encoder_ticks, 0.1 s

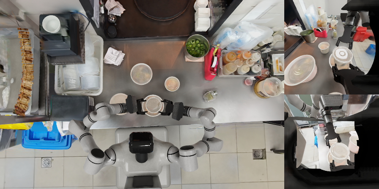R joints 9 94 -70 -119 -91 -102 137, 254 -138 130, 18 67 -72, 97 -26 1, 62. L joints -37 -100 99 116 107 86 -158, 262 -29 129, 6 -69 -72, -100 -9 0, 62. Camera 201 -3 1537, 10 -1 -100, -4 -100 1
2146,3118,1255,689,1011,887,3604,62,1626,911,3179,3373,3264,3026,245,62

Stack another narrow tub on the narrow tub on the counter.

2148,3129,1244,686,997,893,3605,62,1620,900,3189,3368,3277,3020,243,62
